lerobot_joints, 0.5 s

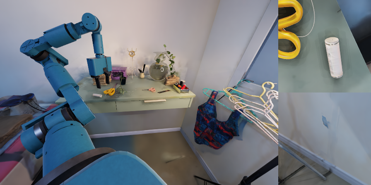R joints 70 -89 75 114 -31 -31 -153, 382 -417 -341, 92 0 -39, 1 -100 3, 72. L joints -105 27 69 -114 -133 111 30, 232 584 95, -4 0 -100, -89 -45 4, 72. Torso joints 0. Base. Head 47 29. Camera 36 39 327, 59 65 -47, 75 -67 1
{"right_j1.pos": 69.5, "right_j2.pos": -89.4, "right_j3.pos": 74.8, "right_j4.pos": 114.3, "right_j5.pos": -31.1, "right_j6.pos": -30.8, "right_j7.pos": -153.0, "right_grip.pos": 100, "left_j1.pos": -105.4, "left_j2.pos": 27.0, "left_j3.pos": 69.4, "left_j4.pos": -114.4, "left_j5.pos": -133.1, "left_j6.pos": 110.7, "left_j7.pos": 29.7, "left_grip.pos": 100, "t1.pos": 0.0, "forward.pos": 0.0, "left.pos": 0.0, "turn_left.pos": 0.0, "pan.pos": 47.2, "tilt.pos": 28.5}

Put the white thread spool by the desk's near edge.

{"right_j1.pos": 69.5, "right_j2.pos": -89.5, "right_j3.pos": 74.8, "right_j4.pos": 114.3, "right_j5.pos": -31.1, "right_j6.pos": -30.8, "right_j7.pos": -153.0, "right_grip.pos": 100, "left_j1.pos": -106.0, "left_j2.pos": 43.1, "left_j3.pos": 91.9, "left_j4.pos": -114.2, "left_j5.pos": -141.3, "left_j6.pos": 97.4, "left_j7.pos": 49.1, "left_grip.pos": 100, "t1.pos": 0.0, "forward.pos": 0.0, "left.pos": 0.0, "turn_left.pos": 0.0, "pan.pos": 47.1, "tilt.pos": 28.5}
